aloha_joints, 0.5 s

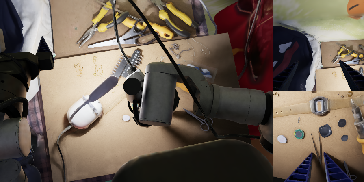R joints -41 -24 59 -101 -39 95 -42, 242 -60 12, 0 0 -100, 39 -92 0, 28. L joints -8 8 8 -138 14 84 92, 438 222 242, 81 -11 -58, -12 -99 2, 103. Camera 157 16 1033, 15 -3 -99, -20 -98 0
[-0.134, 0.135, 0.131, -2.410, 0.240, 1.463, 1.597, 1.00, -0.714, -0.423, 1.029, -1.755, -0.687, 1.656, -0.735, 0.28]

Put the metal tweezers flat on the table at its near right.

[-0.134, 0.135, 0.131, -2.410, 0.240, 1.463, 1.597, 1.00, -0.714, -0.424, 1.029, -1.757, -0.690, 1.657, -0.726, 0.00]
